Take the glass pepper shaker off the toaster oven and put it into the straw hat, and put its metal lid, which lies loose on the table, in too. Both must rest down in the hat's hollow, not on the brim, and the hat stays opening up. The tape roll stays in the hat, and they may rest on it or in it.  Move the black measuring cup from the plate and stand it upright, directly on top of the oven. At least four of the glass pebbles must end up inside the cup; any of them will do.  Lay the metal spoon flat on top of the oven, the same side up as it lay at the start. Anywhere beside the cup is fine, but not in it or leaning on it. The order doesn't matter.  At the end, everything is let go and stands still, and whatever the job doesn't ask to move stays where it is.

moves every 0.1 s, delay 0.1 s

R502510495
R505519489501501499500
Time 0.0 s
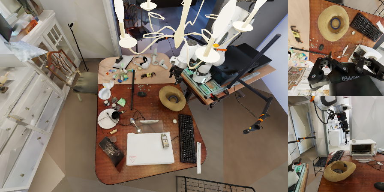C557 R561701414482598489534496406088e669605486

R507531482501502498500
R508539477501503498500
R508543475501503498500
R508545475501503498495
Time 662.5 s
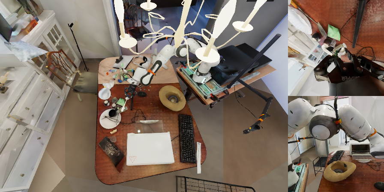C557 R457769417454573449589539477044e582671483

R511478506514502507490
R508478505514503508490
R507477504514504508490
R505475503514504508490
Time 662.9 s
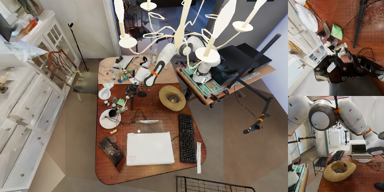C557 R459764417447574458585550481044e584663478

R504473502513504508490
R501472500513504509490
R500472499512504509490
R497475497512503509490
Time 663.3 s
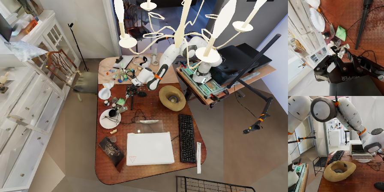C557 R459758417439573469579560487044e587658468

R496477494512503508490
R494481493513502508490
R492482490513502508490
R490484488513502508490
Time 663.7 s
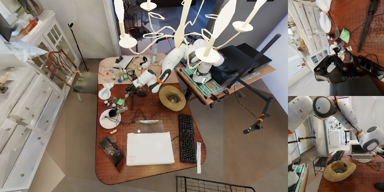C557 R458754416433571480573568495044e592656456

R487487485512501508490
R485492483512501508490
R483496481513500507490
R481497480513500508490
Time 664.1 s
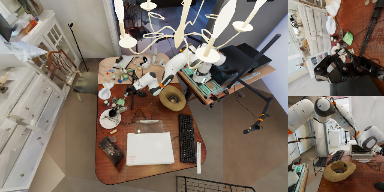C557 R456751415427568490568573505044e597658444

R480497477513500508490
R480497475513499508490
R480497474513499509490
R481498473513499509490
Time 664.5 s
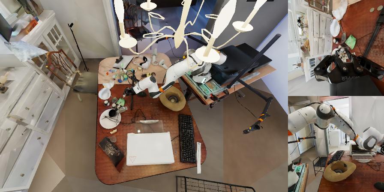C557 R453751414423564500563576516044e601667435

R481498473513499509490
R483500471512499508490
R484500470512498508490
R485502469511498507490
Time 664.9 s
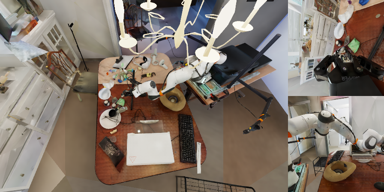C557 R449750412419558509557577527044e603678429

R486503468511498507490
R487505468509498506490
R489506468508497504490
R492507468507497503490
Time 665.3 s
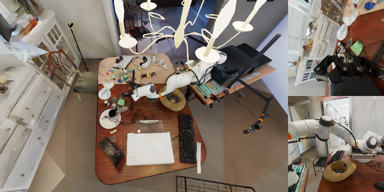C557 R445751410416552514553577535044e603687428

R494505471505497502490
R494504473504498502490e491515511
R494504475504498502490
R493504476505498503490
